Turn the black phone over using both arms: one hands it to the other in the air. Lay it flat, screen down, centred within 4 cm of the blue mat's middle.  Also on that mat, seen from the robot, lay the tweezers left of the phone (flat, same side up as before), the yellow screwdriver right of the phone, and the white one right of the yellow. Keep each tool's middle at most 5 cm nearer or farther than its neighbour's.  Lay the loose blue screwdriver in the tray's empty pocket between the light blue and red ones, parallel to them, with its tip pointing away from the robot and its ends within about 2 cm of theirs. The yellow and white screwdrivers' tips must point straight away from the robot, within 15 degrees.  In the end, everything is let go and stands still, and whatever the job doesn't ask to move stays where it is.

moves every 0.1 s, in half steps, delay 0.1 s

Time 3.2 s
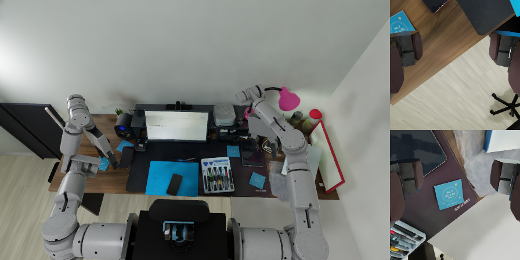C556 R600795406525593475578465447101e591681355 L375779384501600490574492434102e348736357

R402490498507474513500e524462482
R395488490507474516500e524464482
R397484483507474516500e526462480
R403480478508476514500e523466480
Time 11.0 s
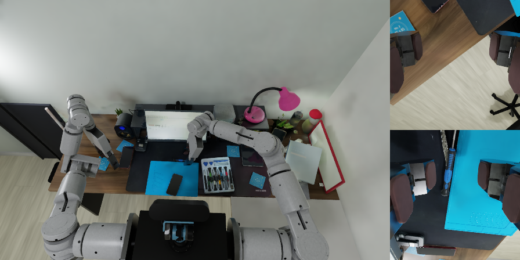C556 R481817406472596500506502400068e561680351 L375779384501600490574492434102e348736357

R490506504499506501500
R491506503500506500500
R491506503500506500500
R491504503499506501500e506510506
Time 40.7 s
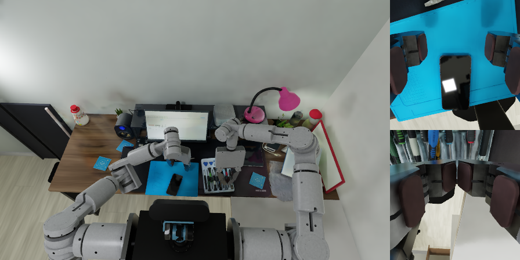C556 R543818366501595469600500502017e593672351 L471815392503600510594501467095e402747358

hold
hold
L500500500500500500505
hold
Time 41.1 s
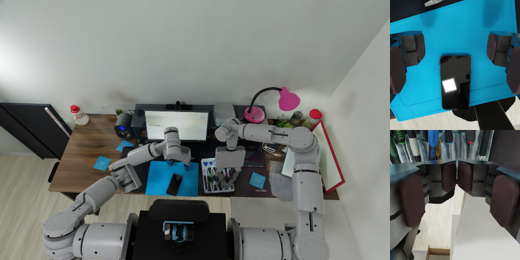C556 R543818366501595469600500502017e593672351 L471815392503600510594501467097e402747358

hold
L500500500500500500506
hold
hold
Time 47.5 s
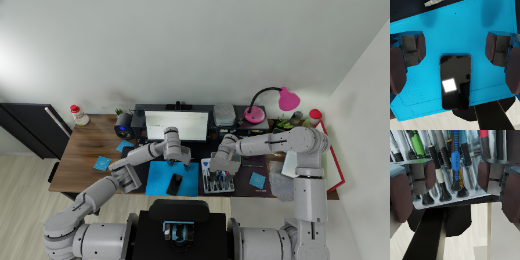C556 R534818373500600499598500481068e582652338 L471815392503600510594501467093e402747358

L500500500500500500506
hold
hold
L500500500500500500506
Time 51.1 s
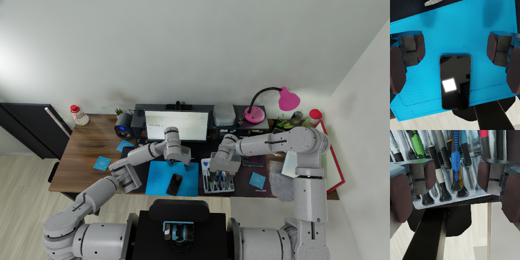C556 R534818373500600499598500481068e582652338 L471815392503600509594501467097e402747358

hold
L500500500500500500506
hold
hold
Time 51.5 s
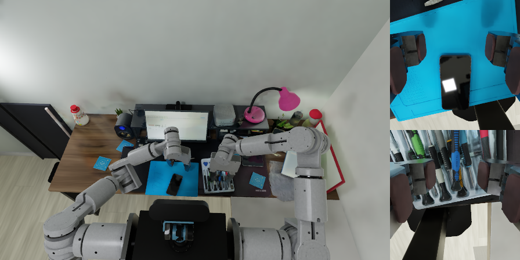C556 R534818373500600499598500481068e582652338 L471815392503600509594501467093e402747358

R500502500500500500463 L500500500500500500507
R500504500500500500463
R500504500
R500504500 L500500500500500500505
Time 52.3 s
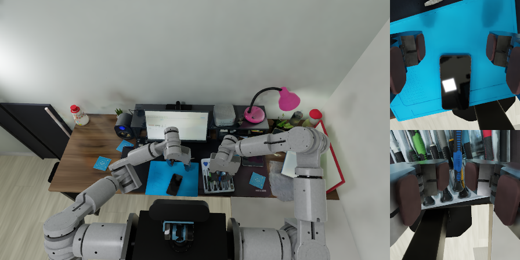C556 R534819372499600499598501482031e581652338 L471815392503600509594501467095e402747358

R500504500
R500504500
R500504500
R500506500e489498497
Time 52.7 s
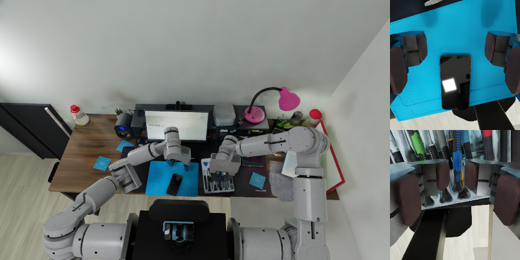C556 R534820372499600499598501482030e582653339 L471815392503600509594501467095e402747358

R500506500e487498498
R501504501
R500504500 L500500500500500500505
R500504500
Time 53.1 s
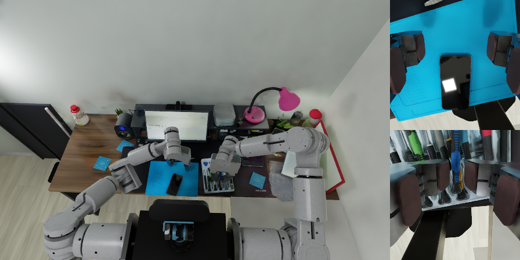C556 R534821373499600499598501482029e581653339 L471815392503600509594501467097e402747358

R500504500
R500504500 L500500500500500500506
R500506500
R500506500
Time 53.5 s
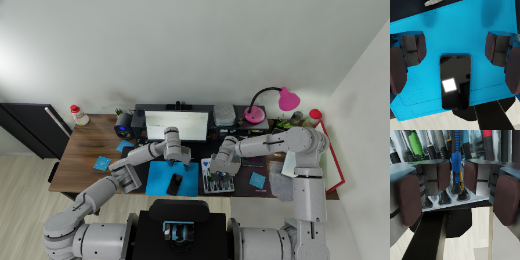C556 R534822373498600499598501482029e580653339 L471815392503600509594501467093e402747358

R500506500 L500500500500500500507
R500506500
R500504500
L500500500500500500505
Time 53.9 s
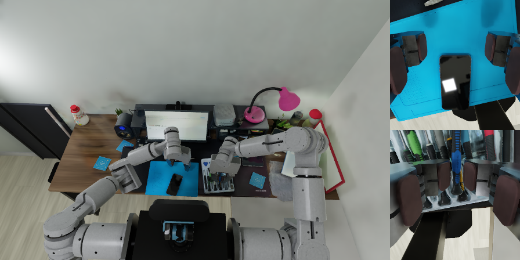C556 R534823372498600499598501482029e580654339 L471815392503600509594501467095e402747358

R500504500
R500506500
R500506500 L500500500500500500505
R500506500
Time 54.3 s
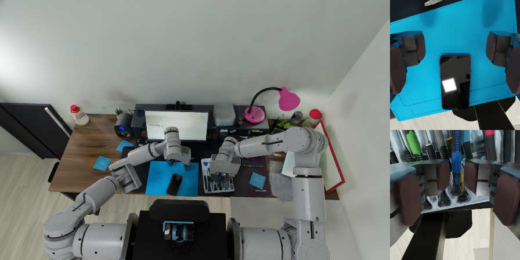C556 R534824372498600499598501482030e580654339 L471815392503600509594501467095e402747358

R501506499
hold
R500502500
R500504500e489498497
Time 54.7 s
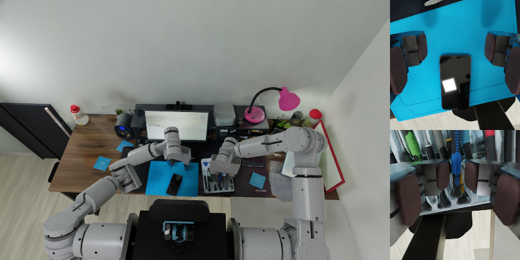C556 R534825373498600499598501482031e579654340 L471815392503600509594501467095e402747358

R500506500e489498497
R500506500
R499504501 L500500500500500500505
R500504500
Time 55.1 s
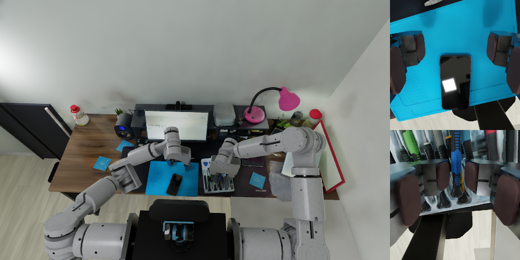C556 R534826372498600499598501481031e578654340 L471815392503600509594501467098e402747358

hold
L500500500500500500506
R500502500
hold
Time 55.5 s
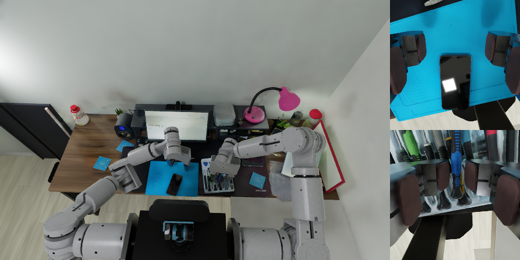C556 R534826372498600499598501481030e578655340 L471815392503600509594501467093e402747358

R500504500 L500500500500500500507
hold
hold
R500502500 L500500500500500500505
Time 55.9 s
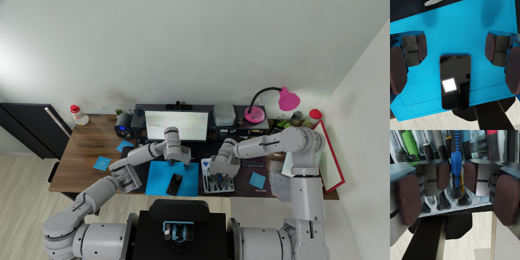C556 R534827372498600499598501482030e577655340 L471815392503600509594501467095e402747358

R500504500
hold
L500500500500500500505
hold
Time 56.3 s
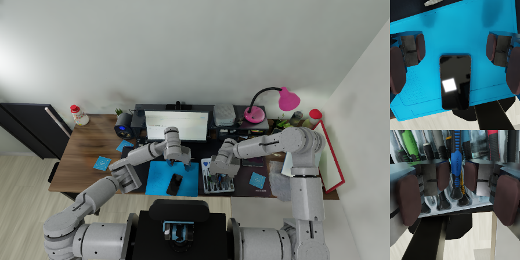C556 R534827372498600499598501482030e577655340 L471815392503600509594501467095e402747358

hold
R500498500
R500496500
R500496500
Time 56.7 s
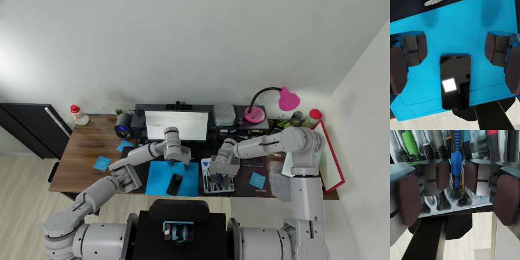C556 R534827372498600499598501482030e577655340 L471815392503600509594501467095e402747358

hold
hold
L499500501500500500505
hold
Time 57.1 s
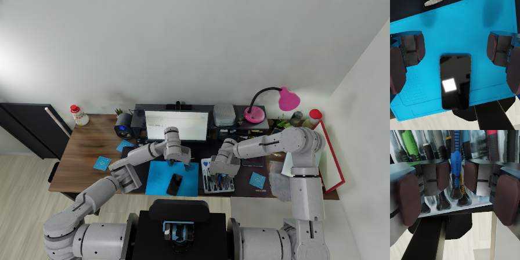C556 R534827372499600499598501482030e577655340 L471815392503600509594501467097e402747358

hold
L501500499500500500506
hold
hold
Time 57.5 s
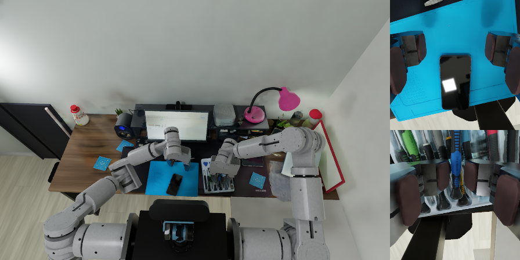C556 R534827372499600499598501482030e577655340 L471815392503600509594501467093e402747358

L500500500500500500507
R500498500500500500488
R500498500500500500488
L500500500500500500505
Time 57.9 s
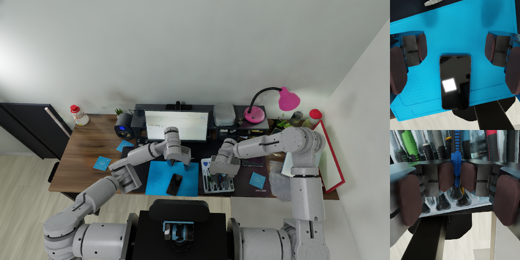C556 R534827372499600499598501482019e577655340 L471815392503600509594501467095e402747358

hold
hold
L500500500500500500505
R500494500
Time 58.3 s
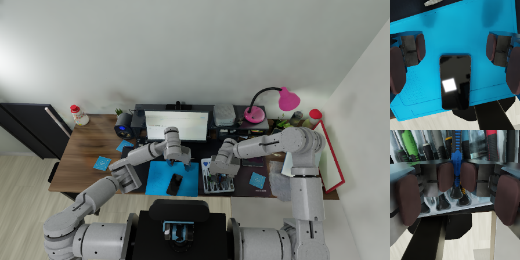C556 R534827372499600499598501482018e577655340 L471815392503600509594501467095e402747358

R500490500
R500484500
R500478500
R500476500
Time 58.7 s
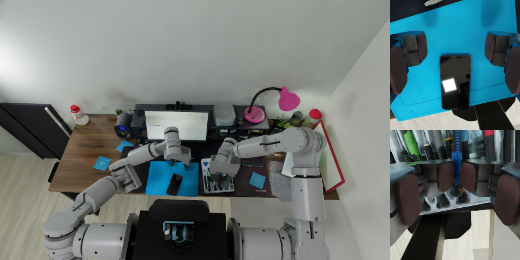C556 R534824372499600499598501482018e578654339 L471815392503600509594501467095e402747358

R500476500
R499486501
R499496501 L500500500500500500505
hold
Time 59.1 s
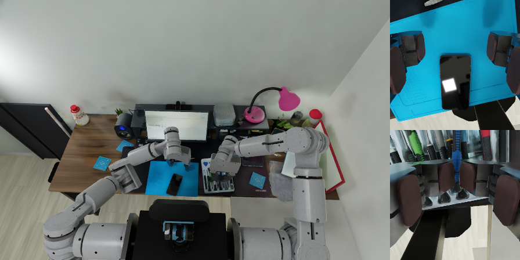C556 R534821372499600499598501482018e579652338 L471815392503600509594501467097e402747358

hold
L500500500500500500507
hold
hold
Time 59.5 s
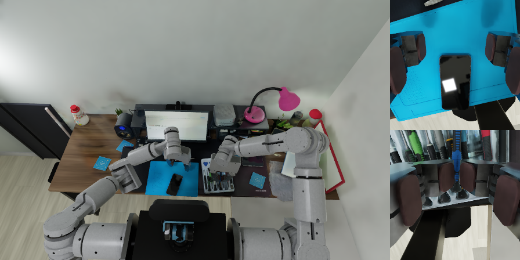C556 R534821372499600499598501482018e579652338 L471815392503600509594501467094e402747358

L500500500500500500506
hold
hold
L500500500500500500505
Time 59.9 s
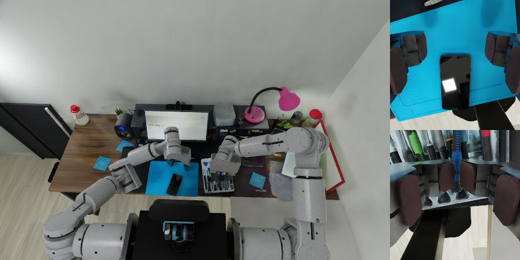C556 R534821372499600499598501482018e579652338 L471815392503600509594501467095e402747358

hold
hold
hold
hold
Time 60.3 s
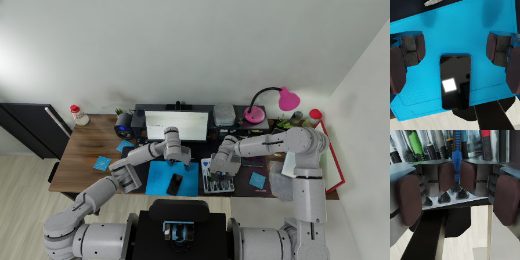C556 R534821372499600499598501482018e579652338 L471815392503600509594501467094e402747358

hold
hold
hold
L499500501500500500505
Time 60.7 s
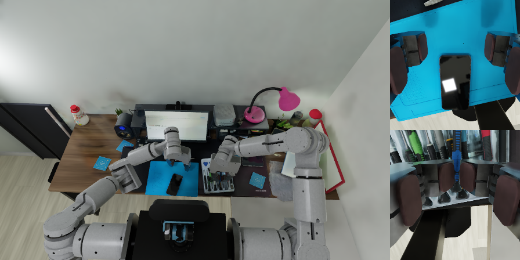C556 R534821372499600499598501482018e579652338 L471815392503600509594501467094e402747358

hold
hold
L500500500500500500505
hold
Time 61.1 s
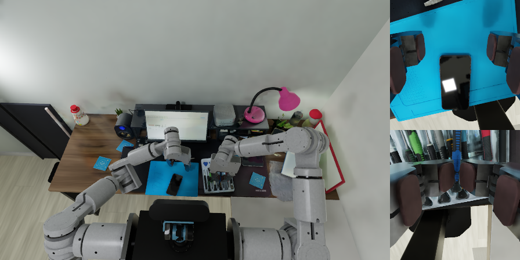C556 R534821372499600499598501482018e579652338 L471815392503600509594501467097e402747358

hold
L500500500500500500507
hold
hold
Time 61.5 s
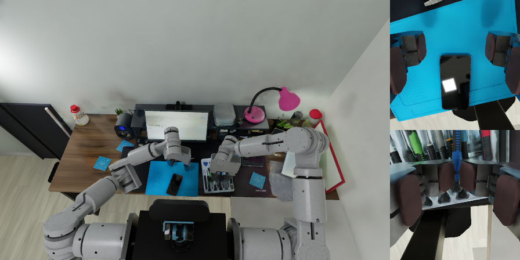C556 R534821372499600499598501482018e579652338 L471815392503600509594501467094e402747358

L500500500500500500506
hold
hold
hold
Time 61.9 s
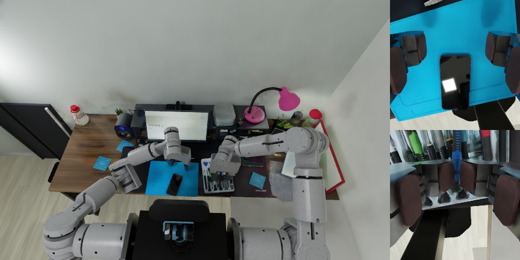C556 R534821372499600499598501482018e579652338 L471815392503600509594501467096e402747358

hold
hold
hold
hold
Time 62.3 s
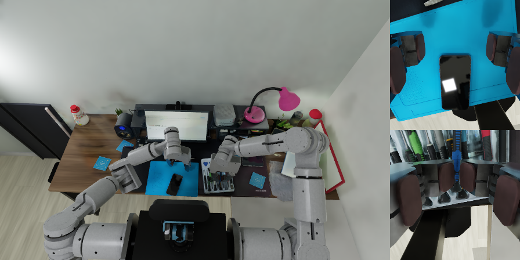C556 R534821372499600499598501482018e579652338 L471815392503600509594501467095e402747358

hold
hold
hold
L500500500500500500505
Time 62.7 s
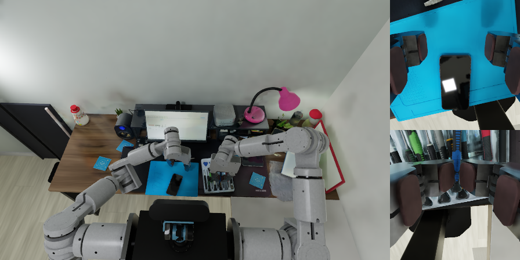C556 R534821372499600499598501482018e579652338 L471815392503600509594501467095e402747358

hold
hold
L500500500500500500506
hold
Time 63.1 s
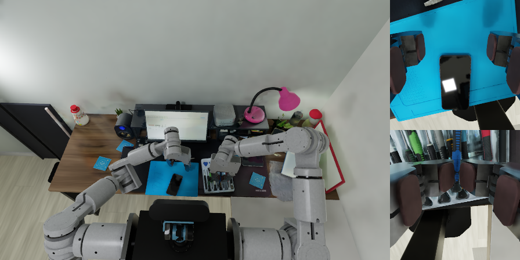C556 R534821372499600499598501482018e579652338 L471815392503600509594501467096e402747358

hold
L501500499500500500507
hold
hold
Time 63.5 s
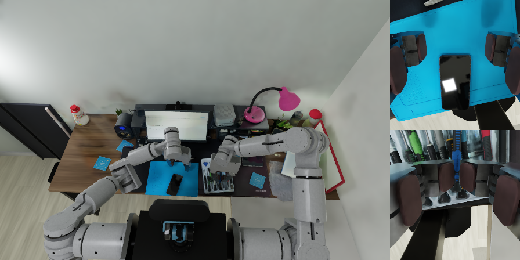C556 R534821372499600499598501482018e579652338 L471815392503600509594501467093e402747358

L500500500500500500505
hold
hold
hold
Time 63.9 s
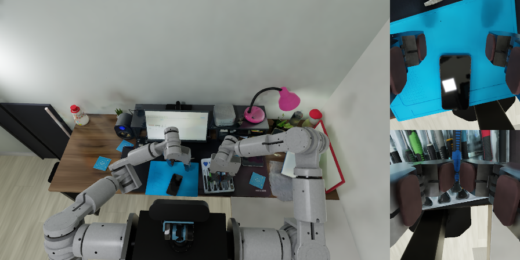C556 R534821372499600499598501482018e579652338 L471815392503600509594501467096e402747358

hold
hold
hold
hold
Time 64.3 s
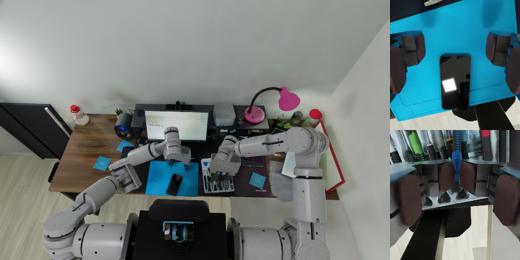C556 R534821372499600499598501482018e579652338 L471815392503600509594501467094e402747358

L500500500500500500505
hold
hold
L500500500500500500505
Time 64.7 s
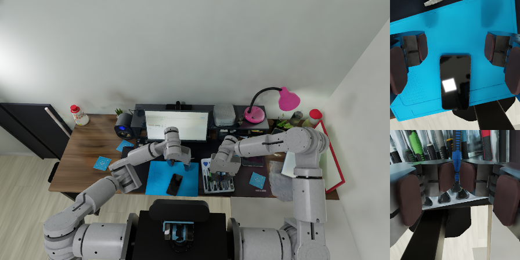C556 R534821372499600499598501482018e579652338 L471815392503600509594501467095e402747358

hold
hold
L499500501500500500507
hold
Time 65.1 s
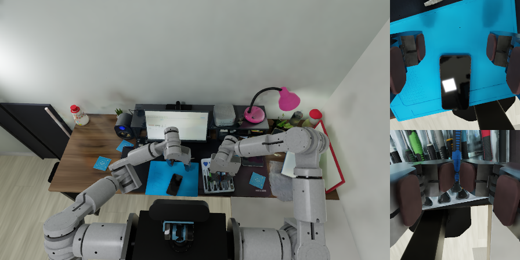C556 R534821372499600499598501482018e579652338 L471815392503600509594501467096e402747358

hold
L500500500500500500506
hold
hold
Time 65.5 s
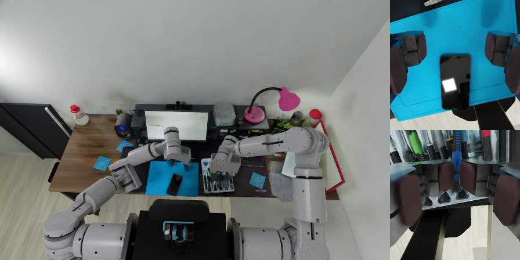C556 R534821372499600499598501482018e579652338 L471815392503600509594501467093e402747358

L500500500500500500506
hold
hold
hold
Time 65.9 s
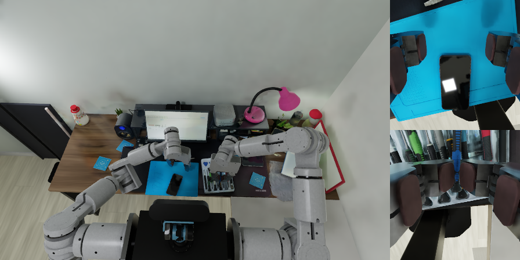C556 R534821372499600499598501482018e579652338 L471815392503600509594501467096e402747358

hold
hold
hold
hold
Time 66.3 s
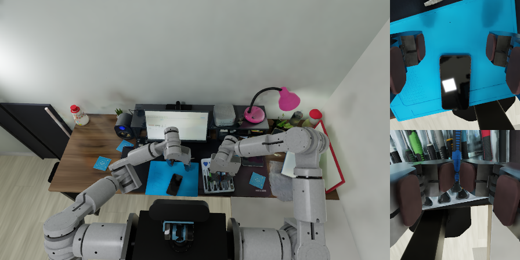C556 R534821372499600499598501482018e579652338 L471815392503600509594501467094e402747358

hold
hold
hold
L500500500500500500505
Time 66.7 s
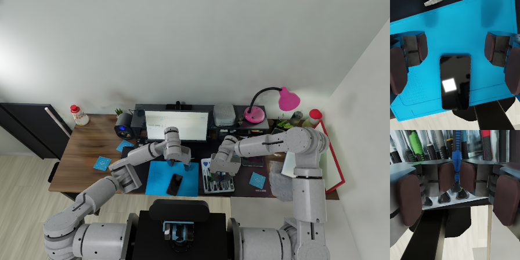C556 R534821372499600499598501482018e579652338 L471815392503600509594501467095e402747358

hold
hold
L500500500500500500507
hold
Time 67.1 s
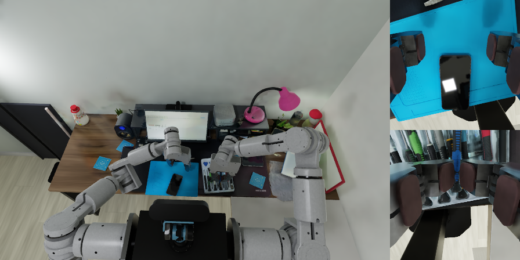C556 R534821372499600499598501482018e579652338 L471815392503600509594501467096e402747358

hold
L500500500500500500506
hold
hold
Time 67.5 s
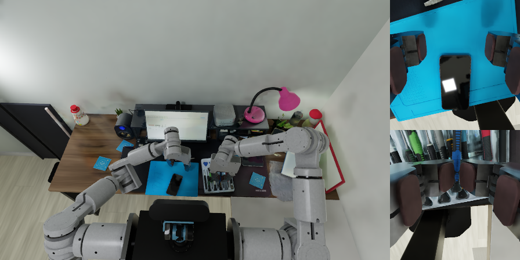C556 R534821372499600499598501482018e579652338 L471815392503600509594501467093e402747358

L500500500500500500506
hold
hold
hold
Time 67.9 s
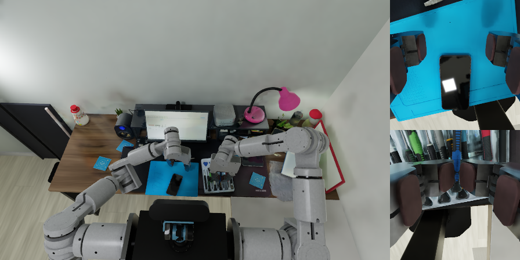C556 R534821372499600499598501482018e579652338 L471815392503600509594501467096e402747358

hold
hold
hold
hold
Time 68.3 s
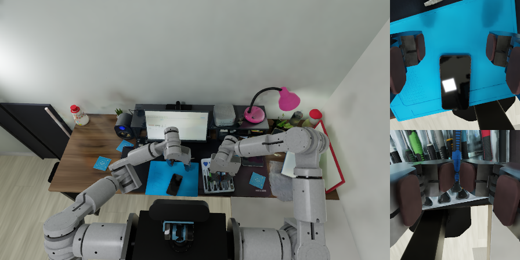C556 R534821372499600499598501482018e579652338 L471815392503600509594501467094e402747358

hold
hold
hold
L500500500500500500505
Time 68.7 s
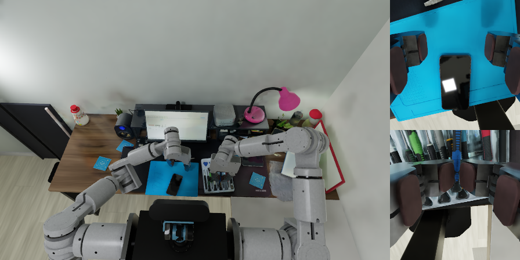C556 R534821372499600499598501482018e579652338 L471815392503600509594501467095e402747358

hold
hold
L500500500500500500507
hold
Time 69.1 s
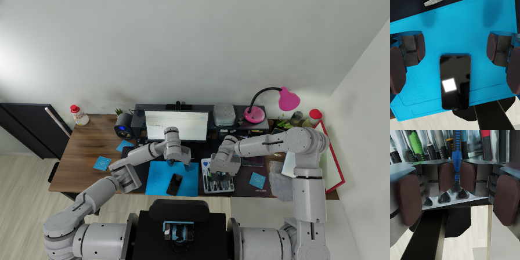C556 R534821372499600499598501482018e579652338 L471815392503600509594501467096e402747358

hold
L501500499500500500506
hold
hold
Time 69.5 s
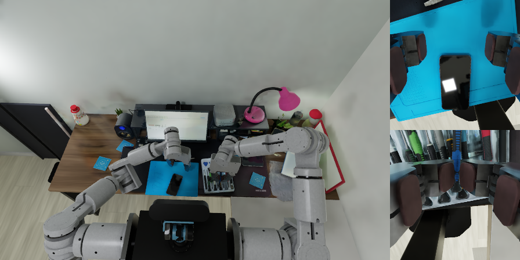C556 R534821372499600499598501482018e579652338 L471815392503600509594501467093e402747358

L500500500500498500505
hold
hold
hold
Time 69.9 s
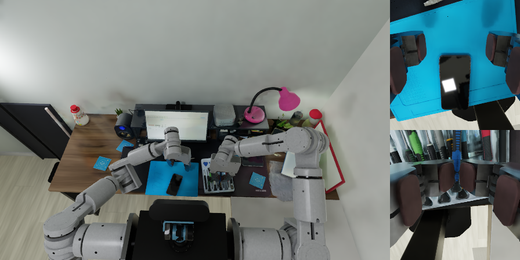C556 R534821372499600499598501482018e579652338 L471815392503600509594501467096e402747358

hold
hold
hold
hold
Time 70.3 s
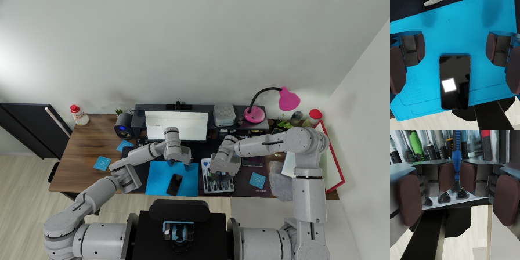C556 R534821372499600499598501482018e579652338 L472815392503600509594501467094e402747358

L500500500500500500505
hold
hold
L500500500500500500505
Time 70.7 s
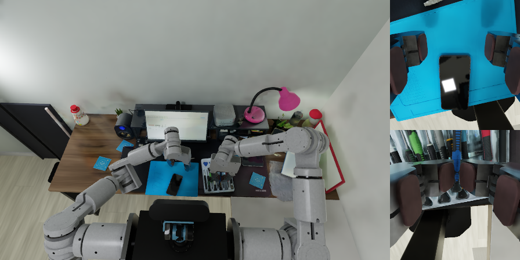C556 R534821372499600499598501482018e579652338 L472815392503600509594501467095e402747358

hold
hold
L500500500500500500507
hold
